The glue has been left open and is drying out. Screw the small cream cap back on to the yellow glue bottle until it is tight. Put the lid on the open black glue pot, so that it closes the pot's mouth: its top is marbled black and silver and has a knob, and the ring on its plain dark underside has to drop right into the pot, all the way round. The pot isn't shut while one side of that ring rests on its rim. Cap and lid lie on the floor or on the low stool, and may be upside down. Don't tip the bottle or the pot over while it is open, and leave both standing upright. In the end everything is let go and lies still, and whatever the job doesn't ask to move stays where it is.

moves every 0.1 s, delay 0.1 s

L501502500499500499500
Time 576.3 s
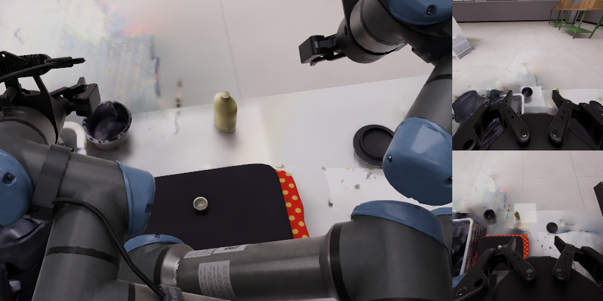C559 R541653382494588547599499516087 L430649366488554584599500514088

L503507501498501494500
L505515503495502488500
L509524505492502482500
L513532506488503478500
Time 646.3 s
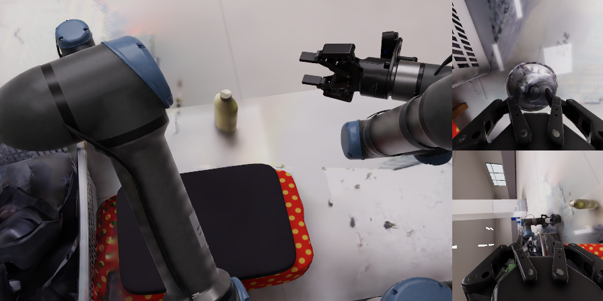C559 R533692411408521534519598493060 L413778438500600500501500600061

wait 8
L500494500
L500488500
L500483500
L500483501
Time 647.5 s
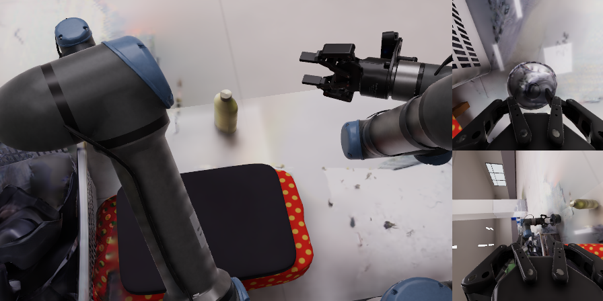C559 R533692411408521534519598493060 L413776438500600500502500600061

L500490501
L500495501
hold
hold
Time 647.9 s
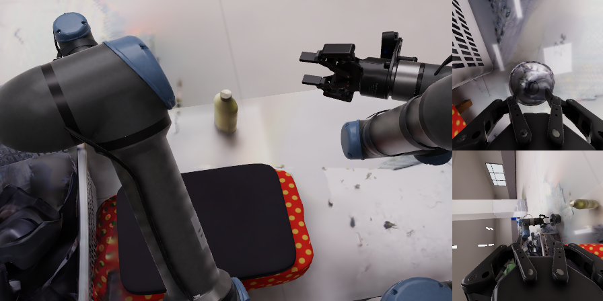C559 R533692411408521534519598493060 L413773438500600500502500600061

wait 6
L500495500
L500490500
L500486499
L500486500
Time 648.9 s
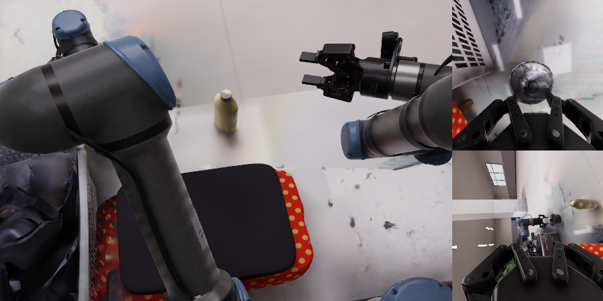C559 R533692411408521534519598493060 L413770438500600500502500600061

L500486500
L500486500
L500486500
L500486500
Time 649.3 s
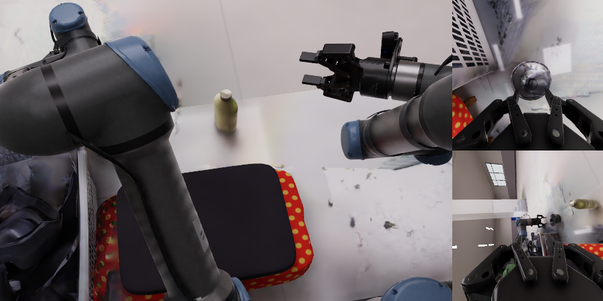C559 R533692411408521534519598493060 L413765438500600500502500600061

L500487500
L500486500
L499491500
L499496500
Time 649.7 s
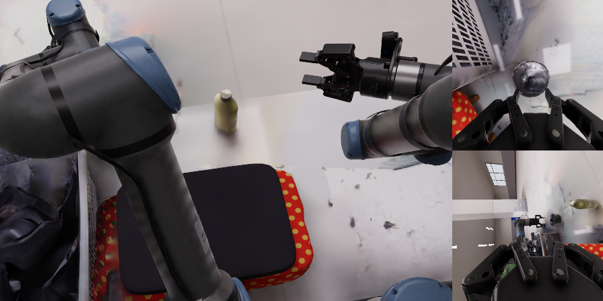C559 R533692411408521534519598493060 L413760438500600500502500600061

hold
hold
hold
hold
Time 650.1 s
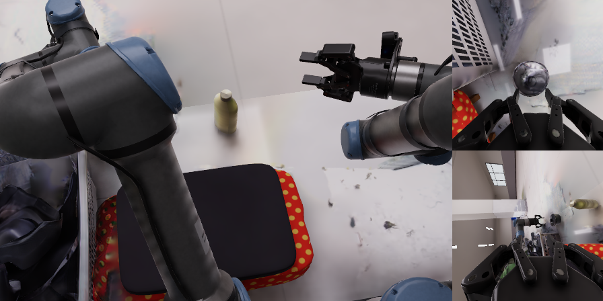C559 R533692411408521534519598493060 L413760438500600500502500600061

hold
hold
hold
hold
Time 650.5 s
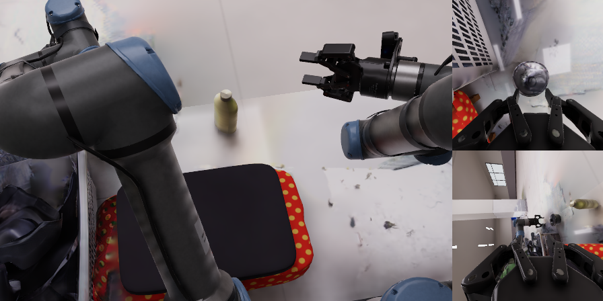C559 R533692411408521534519598493060 L413760438500600500502500600061

hold
hold
hold
hold
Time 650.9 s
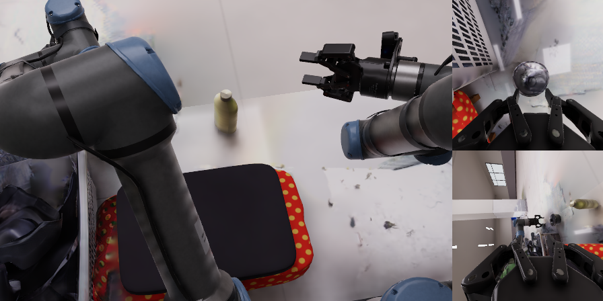C559 R533692411408521534519598493060 L413760438500600500502500600061

done
